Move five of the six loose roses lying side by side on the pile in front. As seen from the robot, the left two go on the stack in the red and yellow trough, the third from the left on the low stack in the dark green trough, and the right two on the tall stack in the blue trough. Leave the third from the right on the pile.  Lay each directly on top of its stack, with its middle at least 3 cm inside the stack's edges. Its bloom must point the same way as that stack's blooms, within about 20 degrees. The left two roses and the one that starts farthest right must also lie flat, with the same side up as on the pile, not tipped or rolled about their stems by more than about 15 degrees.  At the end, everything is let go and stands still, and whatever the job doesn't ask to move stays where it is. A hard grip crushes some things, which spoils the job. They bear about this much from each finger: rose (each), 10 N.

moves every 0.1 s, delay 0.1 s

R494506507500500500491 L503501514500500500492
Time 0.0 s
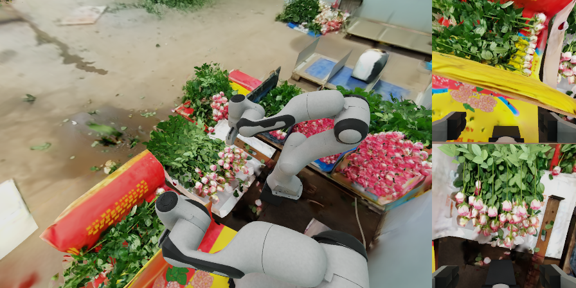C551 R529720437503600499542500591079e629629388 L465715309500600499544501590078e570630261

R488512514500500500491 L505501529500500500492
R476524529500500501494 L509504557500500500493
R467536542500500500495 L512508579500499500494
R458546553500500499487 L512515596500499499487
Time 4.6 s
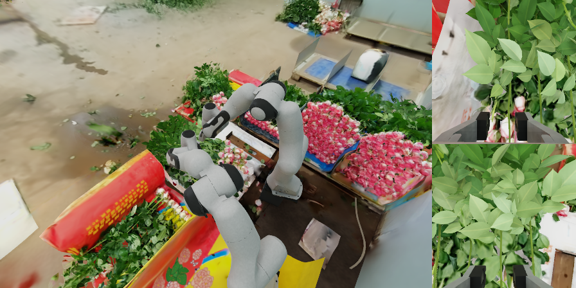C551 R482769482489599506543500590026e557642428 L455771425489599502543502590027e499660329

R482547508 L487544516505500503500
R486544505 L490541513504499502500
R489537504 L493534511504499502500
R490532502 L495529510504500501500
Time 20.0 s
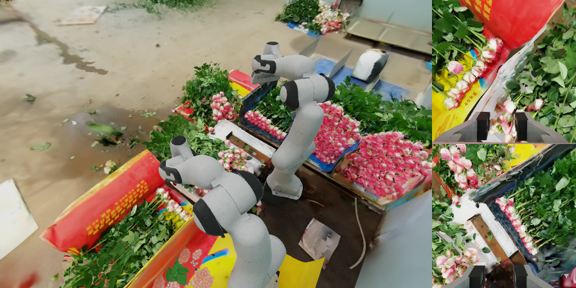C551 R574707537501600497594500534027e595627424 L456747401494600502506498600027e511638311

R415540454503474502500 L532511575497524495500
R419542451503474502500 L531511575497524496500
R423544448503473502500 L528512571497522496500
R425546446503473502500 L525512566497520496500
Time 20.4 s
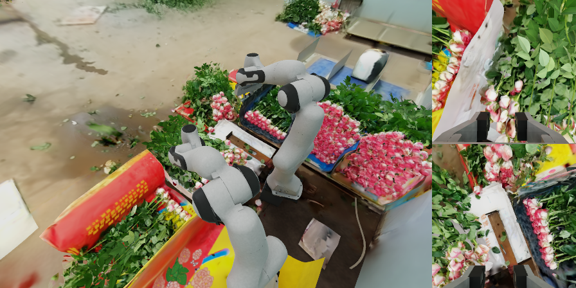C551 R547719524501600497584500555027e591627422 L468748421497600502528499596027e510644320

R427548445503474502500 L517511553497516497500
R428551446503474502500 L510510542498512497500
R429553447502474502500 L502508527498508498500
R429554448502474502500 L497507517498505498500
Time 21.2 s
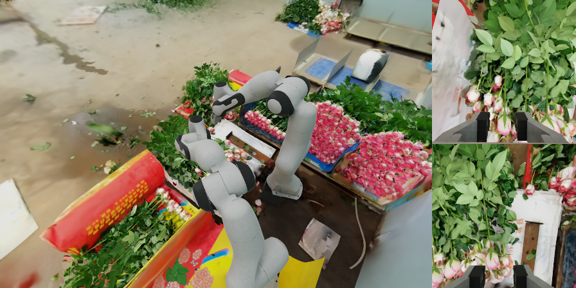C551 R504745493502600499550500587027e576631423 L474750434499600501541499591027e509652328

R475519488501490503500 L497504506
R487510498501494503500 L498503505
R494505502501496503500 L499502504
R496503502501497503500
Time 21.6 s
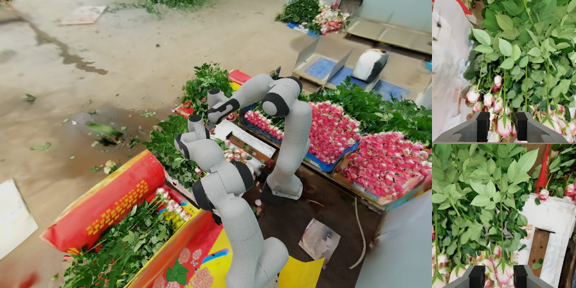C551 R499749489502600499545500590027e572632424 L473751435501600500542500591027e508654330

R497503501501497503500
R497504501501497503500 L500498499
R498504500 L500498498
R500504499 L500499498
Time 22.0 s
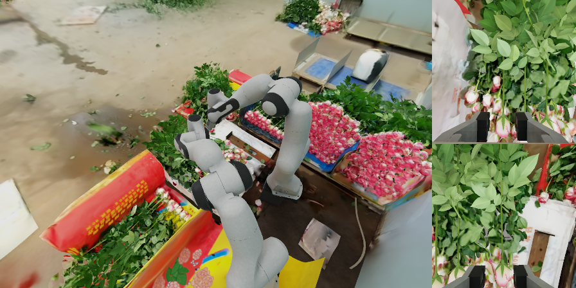C551 R498749490500600500543500590027e571633424 L473751436501600500542499591027e507655330

R501503499 L501499498
R502502498 L501499498
R502500498 L501499498
R502500498 L501499498
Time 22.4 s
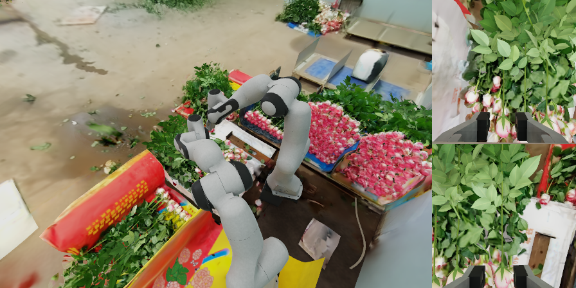C551 R498750490500600500542500591027e571633425 L473751436501600500542500591027e507655330

R501499499 L501499498
R501498499 L501499498
R501498499 L501499498
R501498499 L501499498
R501498499 L501499498
R501498499 L501499498
R501498499 L501499498
R493505503500500501500 L493506502500500502500
R485512507501501502500 L485514506501500503500
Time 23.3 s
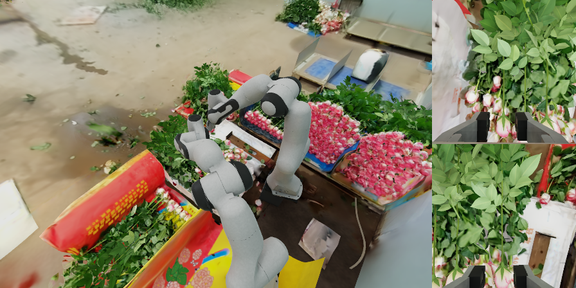C551 R498750490500600500542500591027e571633425 L473751436501600500543500591027e507655330

R474523512502500504500 L474524512502500505500
R464534517503500505500 L464535519504499506500
R457543520503500506500 L458543526505499507500
R452549523502500506500 L457548531506499508500
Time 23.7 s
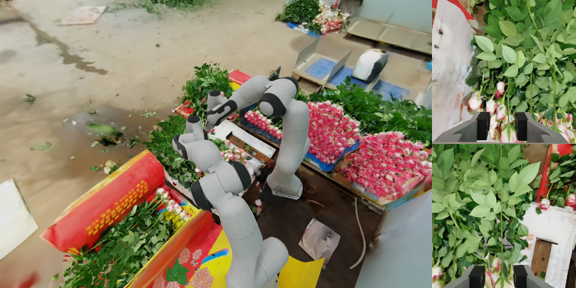C551 R493755492494600504543499590027e566636428 L466756435496600500543502590027e505659332

R455553523502499505500 L461552532506500507500
R458555522501499504500 L466553532506500507500
R465555519501499503500 L473553529505500506500
R470554517500500503500 L478552526504500505500
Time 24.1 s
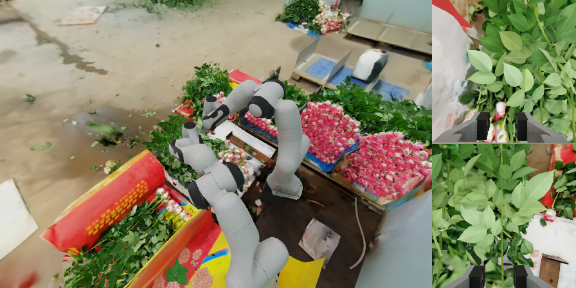C551 R483768497489599506543499590027e557645434 L456769439491600503542501591027e502669337

R477551513 L484549523504500504500
R482548511 L487546521504500504500
R485542509 L490540518504500503500
R487537507 L492535516503500503500
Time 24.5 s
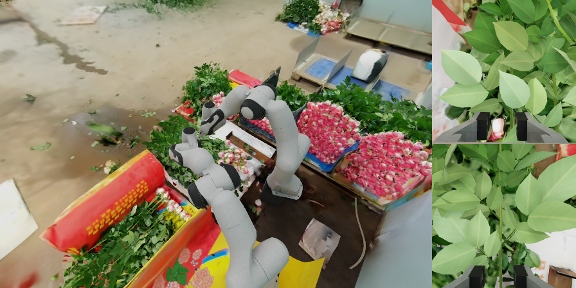C551 R480780499488599507543499590027e551653439 L454781442490599503542501591027e500678341

R488527506 L493525515503500503500
R489518505 L493516514503500503500
R489512504 L494510514503500503500
R490508504 L494507513503500503500
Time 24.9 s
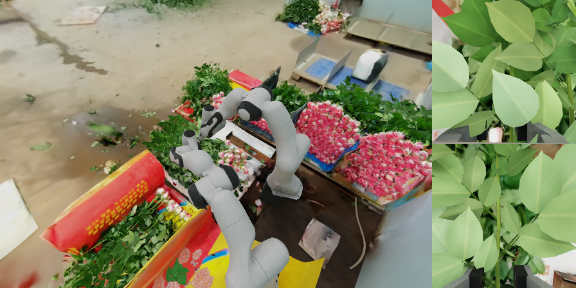C551 R480785499488599507543499590027e549657441 L453786442490599504542501591027e500683342

R490508504 L495506512503500503500
R491508503 L495507511503500503500
R493508503 L496508509502500502500
R495507502 L497506506
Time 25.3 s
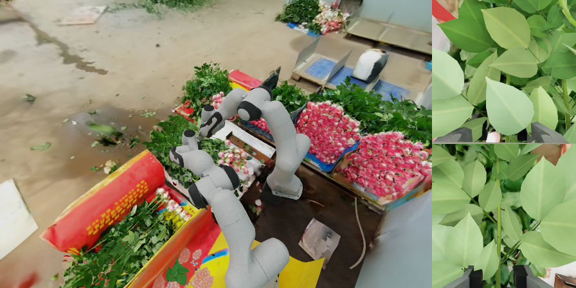C551 R478786500487599506543500590027e548658442 L453787444488599505543501590027e500684343

R497505501 L498504504
R499502500 L499500502
R500499500500500500480 L499498501501500500480
R501497499500500500480 L500498499501500500480
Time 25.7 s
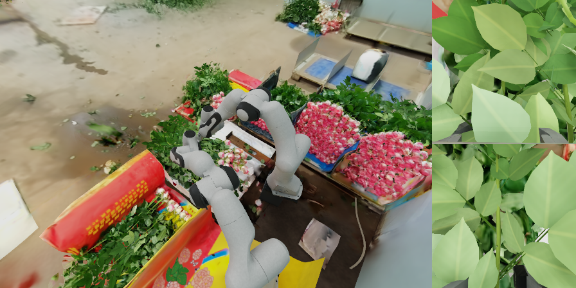C551 R477788500487599506543500590013e548660443 L452788446487599506543500590013e500687344

R501497499500500500494 L501498498500500500494
R502497499 L501499497
R502497499 L501499497
R502497499 L502499497
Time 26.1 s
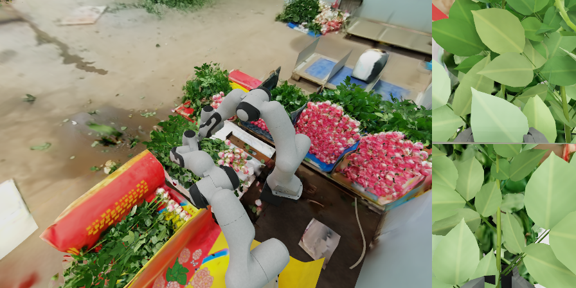C551 R477788500487599506543500590004e548659443 L452788446487599507543500590004e500686343

R502497499 L502499497
R502497499 L502499497
R501486499 L502488497
R501474498 L501476498
R502452498 L501455498
R504435496 L502437497
R507420495 L503422494
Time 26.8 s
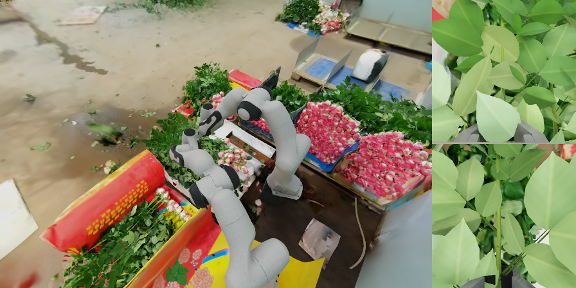C551 R475779502485599506543501590004e551655440 L451780447485599508543499590004e501682342

R509412494 L505414492497500498500
R512410493 L508411490497500497500
R513411492 L509412490497500496500
R513419492501501497500 L509421490497501496500
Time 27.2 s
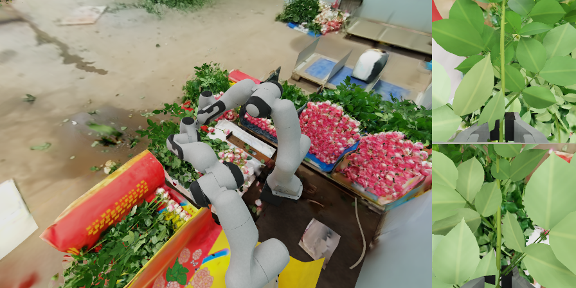C551 R474752502484599505542502591004e559643434 L450754448483598508541500591004e503670339

R512427492501501497500 L509429490498502496500
R511445493501501496500 L508447491498502496500
R509460494501502496500 L508460492498502496500
R507479496501502496500 L507478493498502495500
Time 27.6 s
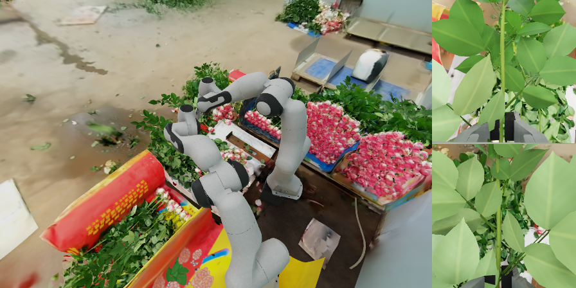C551 R476731501484599505540502591004e567636428 L450735447483598508541500591004e506662335

R505492498501503496500 L506490495498502495500
R504500499501503496500 L505497496498502496500
R504503499501503496500 L505499496498502496500
R503502500501503497500 L505499496498502496500
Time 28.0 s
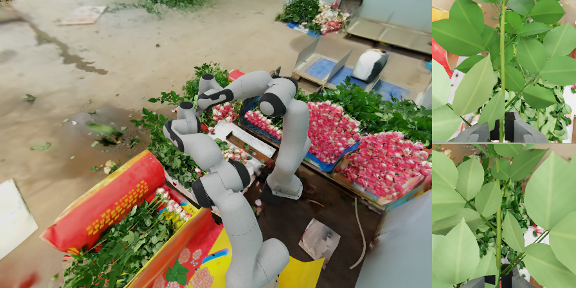C551 R477729500484599505540502592004e569634426 L451733446483598507540500591004e506660334

R503502500501503497500 L505499496498502496500
R502502500501503497500 L504498497499502497500
R501501500 L502497499
R500501500 L501497499
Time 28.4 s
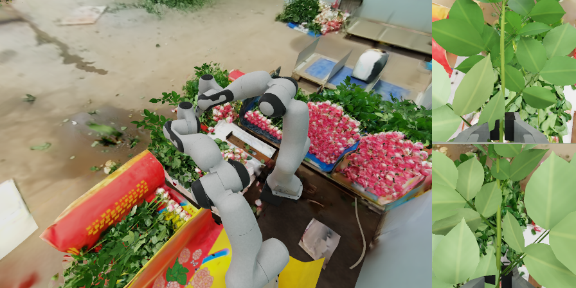C551 R477729500487599506542500591004e569634426 L452733445486599506542500591004e506660334

L500497500
hold
hold
hold
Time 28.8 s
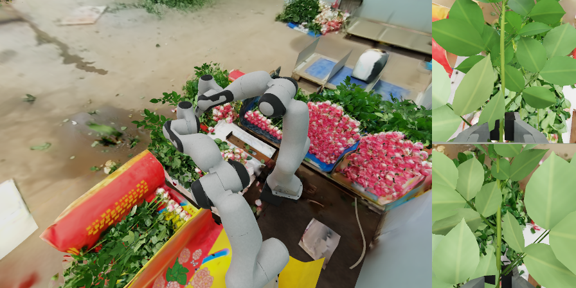C551 R477729500487599506543500590004e569634426 L452732445487599506542500591004e506660333

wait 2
R510497506500502500500 L495500493500497500500
R520494511500505500500 L491500485500495500500
R540487522500510501500 L483499471500490500500
R556481528500514501500 L478498458500486500500
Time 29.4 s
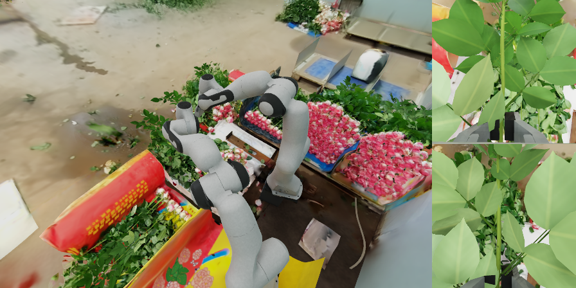C551 R481729503488599507546499589004e570634426 L450732443487599506540500591004e505658332

R575474534500518501500 L473497445500482501500
R587470535500520501500 L470496437501479501500
R593467535500521501500 L469496432501478502500
R594467534499522501500 L469496430502477502500
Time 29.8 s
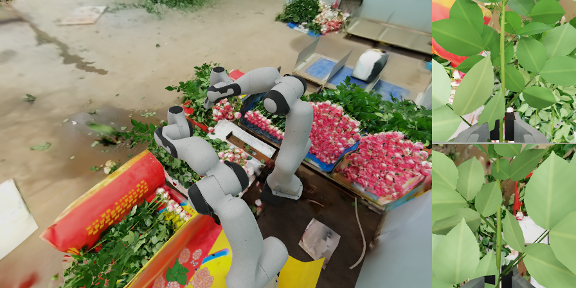C551 R503722518490599510563499578005e577631426 L440731428488599502524501597004e504652325

R592469532499522501500 L470497430502477502500
R590471531500522502500 L471497431502477502500
R590473529500522501500 L471498432502477503500
R590474528500522501500 L471498433503476503500
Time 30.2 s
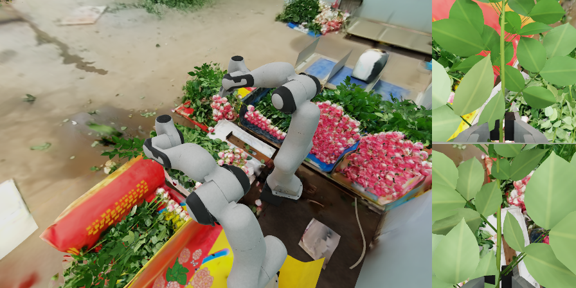C551 R531713532492599512579499561005e587628424 L429730407488599498503503600004e504645317

R591476524499522501500 L471498434503476503500
R592476523499522501500 L471497434503477503500
R592477520499522501500 L470497434503477503500
R592477519500522501500 L470497435503477503500
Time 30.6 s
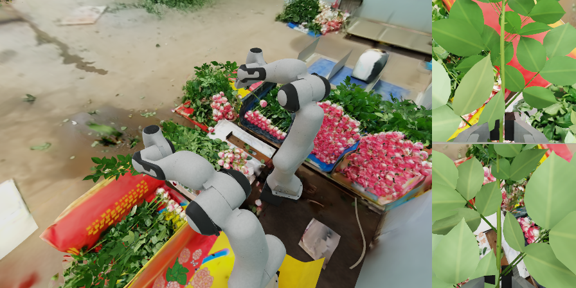C551 R560707541495599513591499541005e594627423 L419729388488599495482503598004e505640309

R593478515499521501500 L470497436503477503500
R593479512499521501500 L469497437503477503500
R593481508499520501500 L469497438503476503500
R593483505499520500500 L468497438502476503500
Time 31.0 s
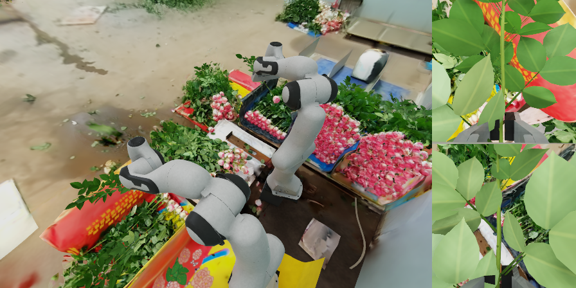C551 R590701546498599512598499519005e599626422 L409728368489599492461503592004e504637303

R593485500499519500500 L468499438502477503500
R593487497498519501500 L468500438502477503500
R592489494498518501500 L469507440502477503500
R592491492498518501500 L469513441501477503500
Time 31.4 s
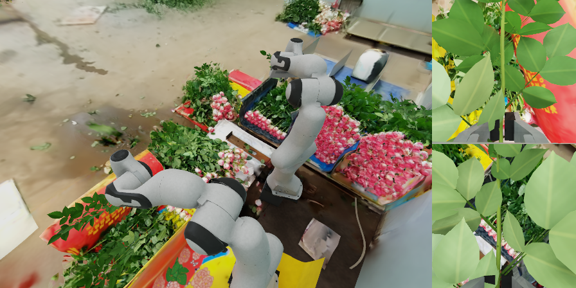C551 R620697545501599511600499499005e603626423 L398727348490599490442502582004e503637299

R591494490498517501500 L471527448501479503500
R590497489498516501500 L472539455501481503500
R588500487498515502500 L476554468501485503500
R588502486498514502500 L480563478501489503500
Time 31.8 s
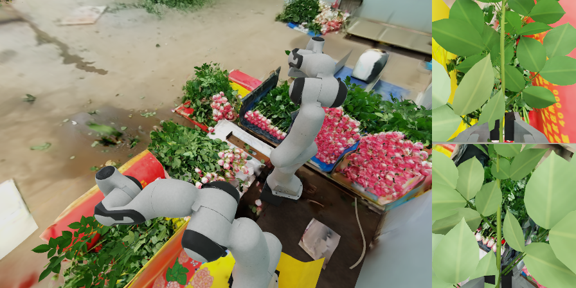C551 R649695540503600509598498478005e607627424 L392734332493599489429503570004e498639297

R588502484497513503500 L485567489501492504500
R588503484497512503500 L489568495500494504500
R588503484498511502500 L491565499500496504500
R589503486498511502500 L492562501500497504500
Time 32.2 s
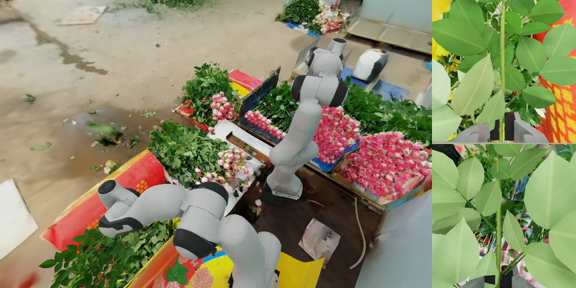C551 R677695532503600505593499462005e610629430 L390753329494599489425503567004e491645300

R589504486498511502500 L492558501501497504500
R590504487498511502500 L493556501501497504500
R591504487498511502500 L493554501501497504500
R591505488498511502500 L492552501501498504500
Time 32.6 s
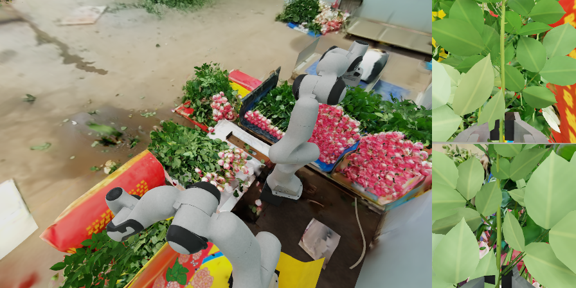C551 R703695524502600503586500448005e616635439 L390769328494599488425503566004e486652304

R590513491498510502500 L491550502501498504500
R588522494498509501500 L491547503501498504500
R576539503498506501500 L489543503501498504500
R564554511498504501500 L489539504501498504500
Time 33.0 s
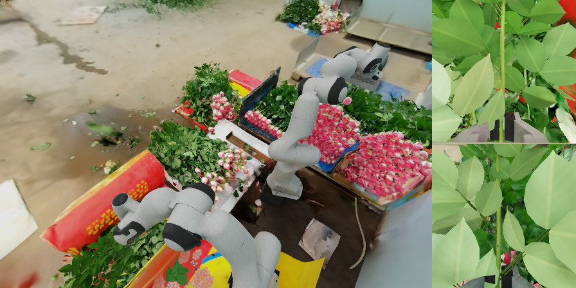C551 R727698518501600501577500436005e627646450 L391782328494599488425503566004e481658306

R545562517 L488533504501498504500
R531564520 L488528504501498504500
R519556518501497501500 L488519504501498504500
R514548514503497500500 L489513504501498504500
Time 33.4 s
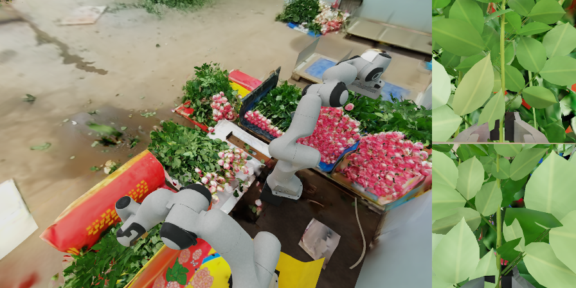C551 R737717521499600496575498434005e637657457 L391790328494599488425504566004e478663307

R512536510505497499500 L490508504501498504500
R511529506505497499500 L490505504502498504500
R510518504506498499500 L491505503502498504500
R508511502506498500500 L491505503501498504500
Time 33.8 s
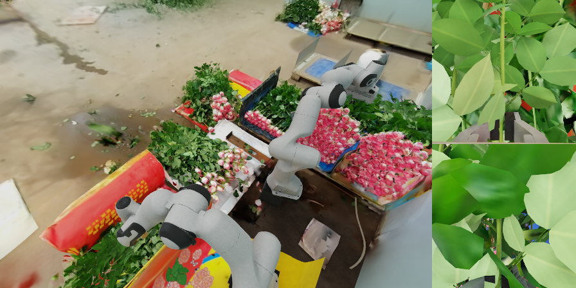C551 R738726523500600495576497435005e638662459 L390790328494599488425503566004e478664308

R507506501506498500500 L493506502501498503500
R506504501506498500500 L495505502
R506504501506497500500 L497503501
R506504501505497500500
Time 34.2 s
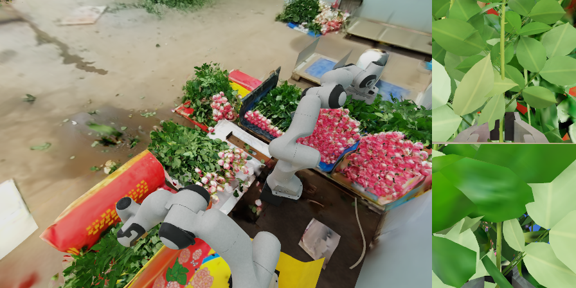C551 R738727524500600496576497435005e639663460 L388792329491599489424500565004e477665308

R505504499504498501500
R503502499503499501500
L501498499
L501499499
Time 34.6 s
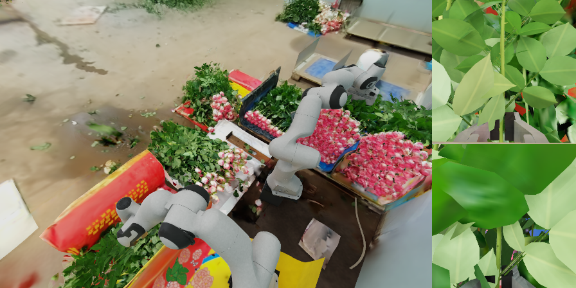C551 R740728523500600500577500436005e640663459 L388792329491599489424500565004e477666308

R497499501 L501499499
R497498501 L501499499
R498498500 L501499499
R498498499 L502499499
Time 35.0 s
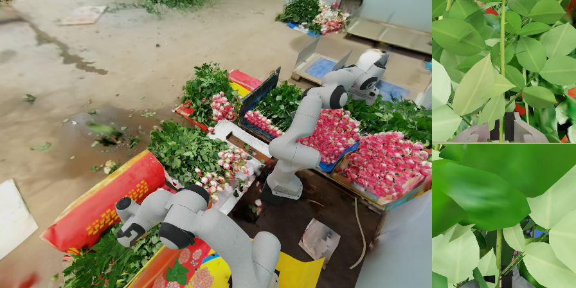C551 R740729524500600500577500436005e640663459 L388792329491599489424500565004e477666308

R499498499 L502499499
R499499499 L502499499
L502499499
L502499499
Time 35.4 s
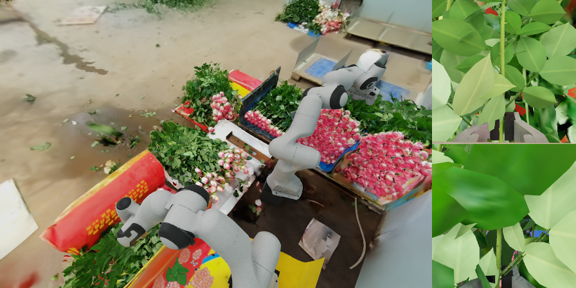C551 R740728524499600500577501436005e640662459 L388792329491599489424500565004e477666308

L502499499
R499500499499500500523 L502499499500500500523
R499500499499500500523 L502499499500500500523
R500500499500500500513 L502499499500500500513
hold
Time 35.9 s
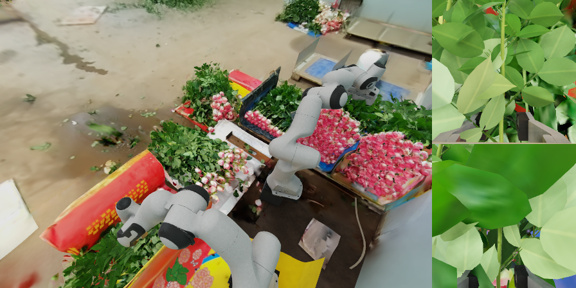C551 R739728524499600500577501436028e639662459 L388792329491599489424500565029e477666308

hold
hold
hold
hold
